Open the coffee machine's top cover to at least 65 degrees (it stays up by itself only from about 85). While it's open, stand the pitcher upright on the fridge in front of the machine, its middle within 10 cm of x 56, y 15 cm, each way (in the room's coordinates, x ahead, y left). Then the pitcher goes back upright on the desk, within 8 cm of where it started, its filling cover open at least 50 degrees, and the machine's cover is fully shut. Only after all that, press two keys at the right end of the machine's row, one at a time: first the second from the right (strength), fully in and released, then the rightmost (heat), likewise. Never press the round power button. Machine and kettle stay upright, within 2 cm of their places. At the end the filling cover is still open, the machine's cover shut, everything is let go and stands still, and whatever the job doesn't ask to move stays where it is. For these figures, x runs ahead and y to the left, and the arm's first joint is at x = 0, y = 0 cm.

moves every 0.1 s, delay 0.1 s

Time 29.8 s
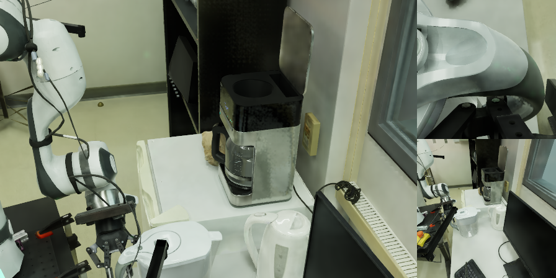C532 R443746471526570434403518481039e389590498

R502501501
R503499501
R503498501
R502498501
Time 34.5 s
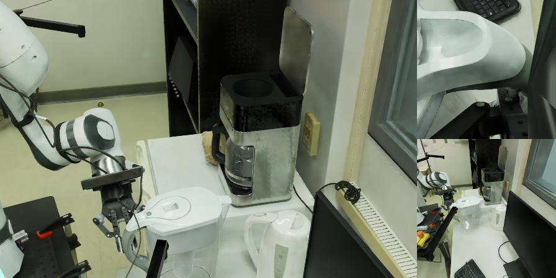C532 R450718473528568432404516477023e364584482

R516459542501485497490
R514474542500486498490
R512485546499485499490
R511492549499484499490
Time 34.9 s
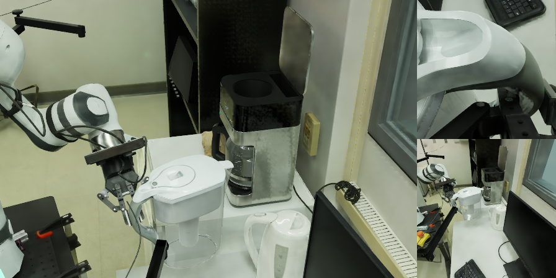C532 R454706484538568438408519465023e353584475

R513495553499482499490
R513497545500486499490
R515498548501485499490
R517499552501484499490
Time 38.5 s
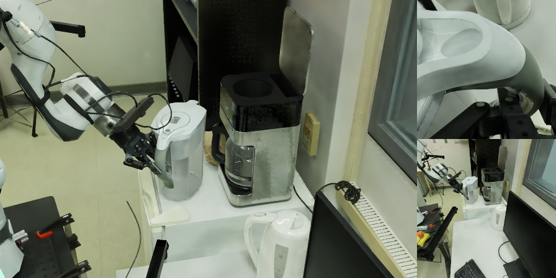C532 R464713545571567478454519413022e369584495

R501502501
hold
R499500497
R499500497
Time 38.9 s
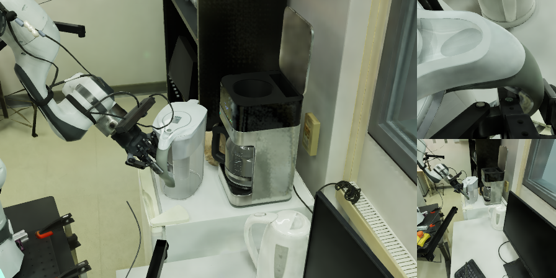C532 R464714546571567478455520413022e371585497

R499500497
R498500497
R498500497
R498500497
R498500498
R498500498
R498500498499500500514
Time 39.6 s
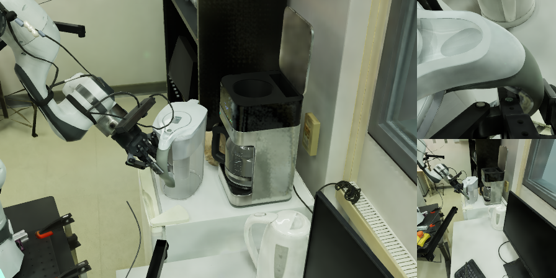C532 R465714546571567478454520413022e370585497

R498500498499500500506
R498500498499500500506
R498502497
R496507495
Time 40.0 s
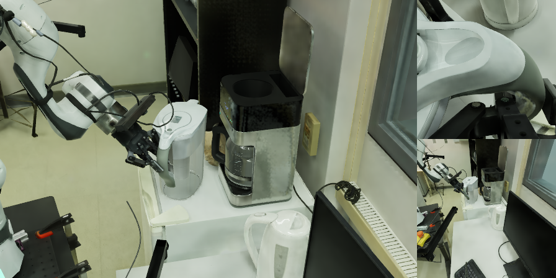C532 R465712547571567479454522414028e370585496

R496507495
R497507496
R497506496
R498505497
R499504497
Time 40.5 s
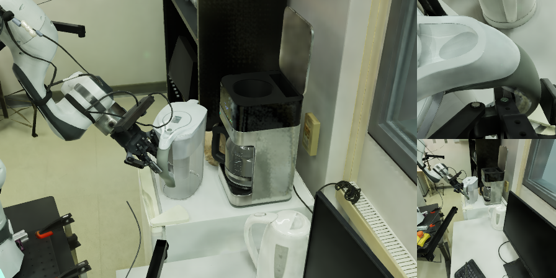C532 R464713546571567479455521413028e370585496

R500503498
R495496500
R489489503
R483483505
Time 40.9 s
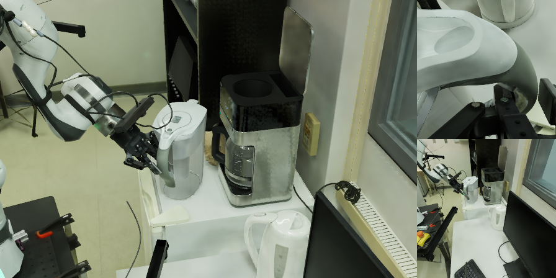C532 R464713546571567478455519413028e370584496

R477477507501499501500
R475470507502494503512
R475466505503489504512
R480472502503491504509
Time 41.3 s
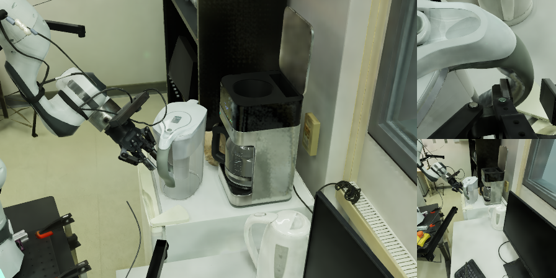C532 R459709547571568479458516411039e365584492

R485480502504494503500
R489489502504497503500
R492495504504498503500
R494498505504499503500
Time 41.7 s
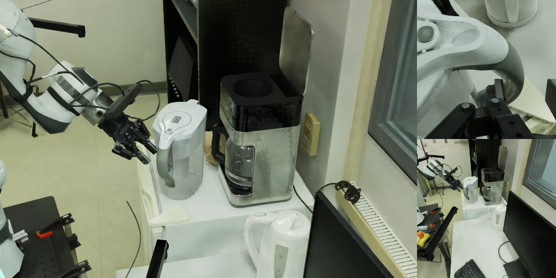C532 R457704546571568482462516409040e360583486

R495498506504499503500
R496497505503499502500
R497497504
R497498502
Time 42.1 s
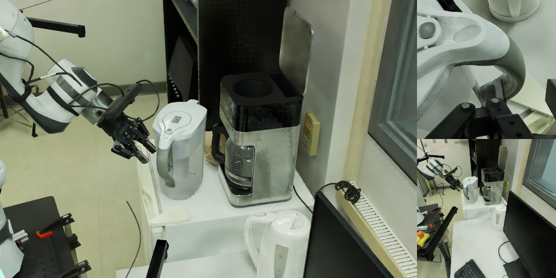C532 R456704547570570485462518409040e359583484

R498500501
hold
hold
hold
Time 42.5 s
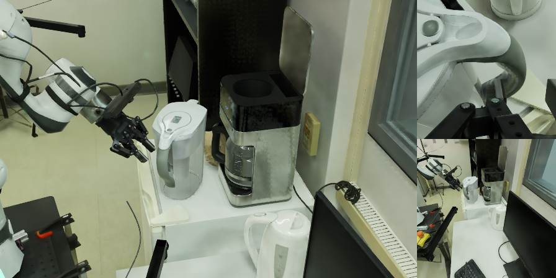C532 R455703548570570485463518409040e359583484

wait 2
R510508502
R517514503500498500500
R518515504
R523517504
R524517503
R524516503
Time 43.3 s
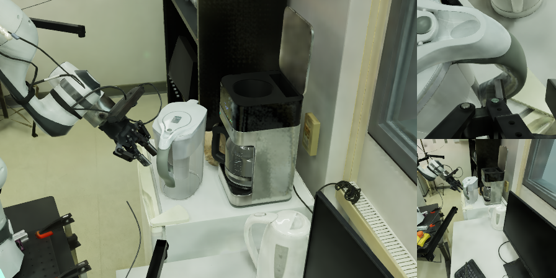C532 R458707547569571486464517408040e362583486

R521513503
R519512503
R518510503
R517510503
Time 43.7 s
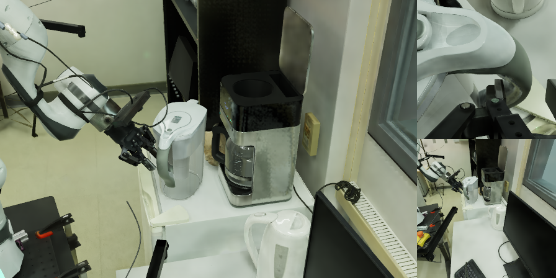C532 R461710546569571486464516408040e366583490

R517510502
R517510502
R517510502
R515508503
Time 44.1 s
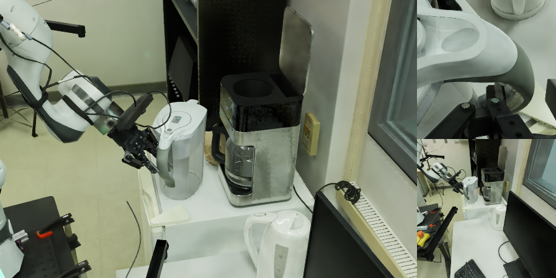C532 R463712546569571486464516408040e367584491

R512506503
R511505504
R510504504
R510503504
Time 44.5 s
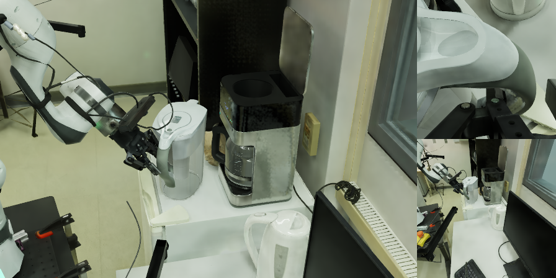C532 R464713546569571486464516408040e369584492

R509503504
R508503503
R505503503
R503502503
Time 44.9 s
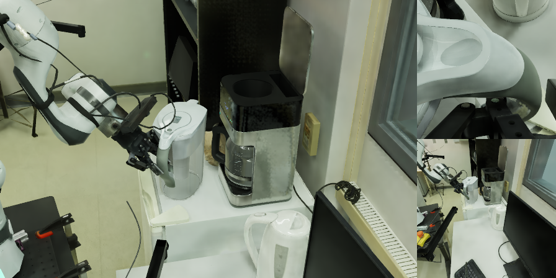C532 R466713546570570487464518408040e370584494

R500501503
R499499502
R499498502
R500497501
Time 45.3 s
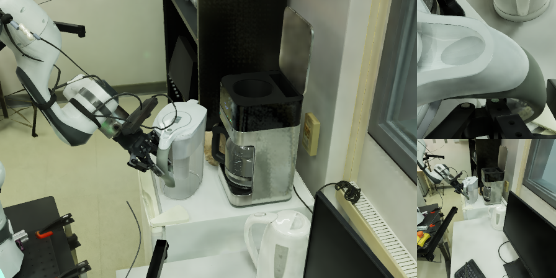C532 R466714546570570487464518408040e371584495

R500497501
R500497500
R501497500
R501497500
R500498500
R500498499
R500498499
R500498499500500500460
R500498499500500500460
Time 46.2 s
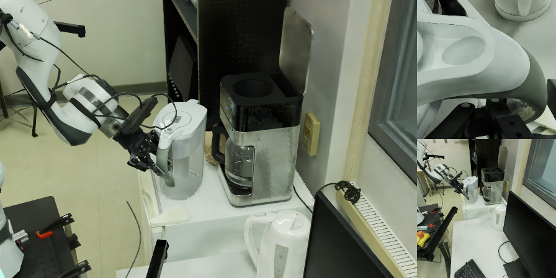C532 R466714547570570487464518408038e371584495

R500498499500500500463
R499500498499500500473
R499499499500500500473
R499499499500500500474
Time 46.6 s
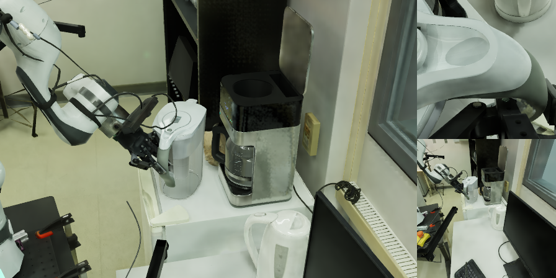C532 R466714547570570487464518408027e371584495

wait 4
R499490499500501500490
R499481498499503499490
R499473498499504499490
R499464497499505498490
